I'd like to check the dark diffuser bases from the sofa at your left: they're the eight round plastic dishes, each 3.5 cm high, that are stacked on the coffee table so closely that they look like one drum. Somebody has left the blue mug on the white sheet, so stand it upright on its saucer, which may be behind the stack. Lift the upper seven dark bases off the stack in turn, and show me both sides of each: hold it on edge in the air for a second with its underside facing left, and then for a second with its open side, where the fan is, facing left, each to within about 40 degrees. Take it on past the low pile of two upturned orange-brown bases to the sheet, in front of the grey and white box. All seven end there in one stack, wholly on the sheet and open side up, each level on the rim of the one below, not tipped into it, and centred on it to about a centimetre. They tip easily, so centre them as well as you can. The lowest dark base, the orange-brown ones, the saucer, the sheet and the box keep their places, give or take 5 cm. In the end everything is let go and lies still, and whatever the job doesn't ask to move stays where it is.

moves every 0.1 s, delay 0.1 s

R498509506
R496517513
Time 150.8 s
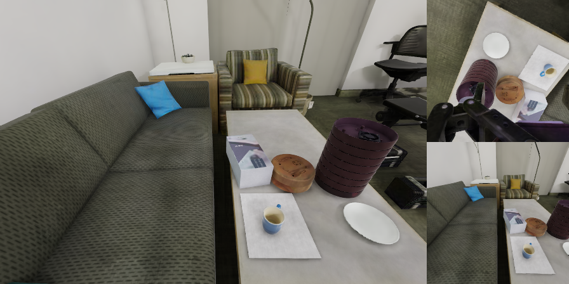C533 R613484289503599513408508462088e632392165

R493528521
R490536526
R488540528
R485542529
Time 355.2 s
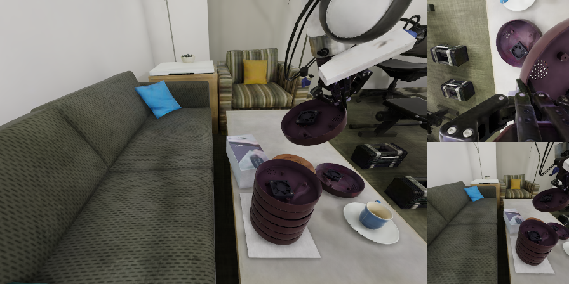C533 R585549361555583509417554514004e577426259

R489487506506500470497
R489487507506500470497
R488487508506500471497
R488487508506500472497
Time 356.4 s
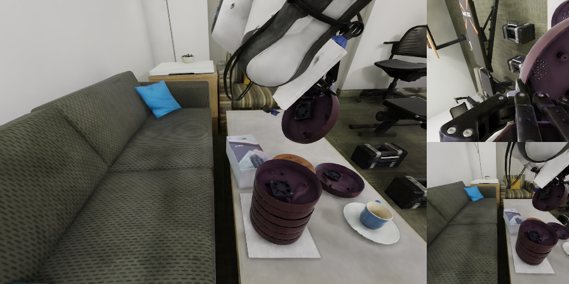C533 R577540362586549514449583522004e563447255

R502505501
R499503500
R497501499
R498500499
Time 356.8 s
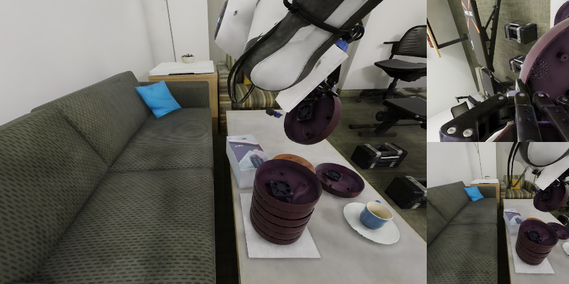C533 R578541362586549514449584521004e563448256

hold
hold
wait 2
R500504493499500507497
R499509487498500514497
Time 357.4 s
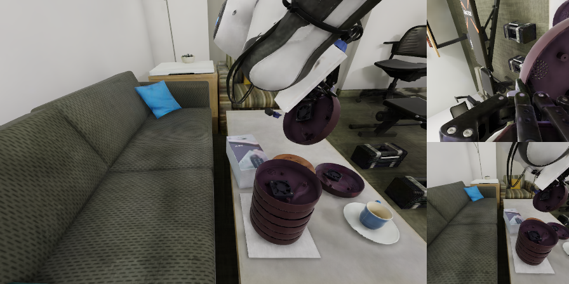C533 R578541362586549514449583521004e563446256

R498515479497501521497
R498518470495502526497
R496521463494503529497
R495522459494503531497
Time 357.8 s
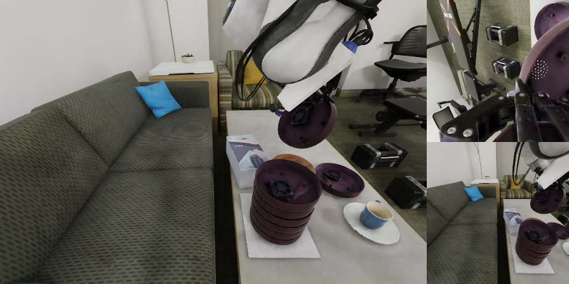C533 R576547360576564515434573519004e566439256

R494523456494503531497
R493524454494502531497
R493525454494502531497
R492525454494502531497
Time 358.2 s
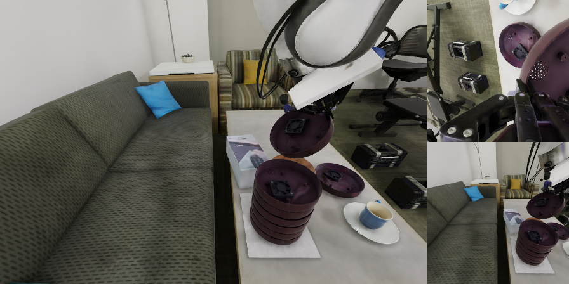C533 R573555351555583511417553517004e572427255

R492526455494502530497
R492526457494501530497
R492527460495501529497
R492527462495501528497
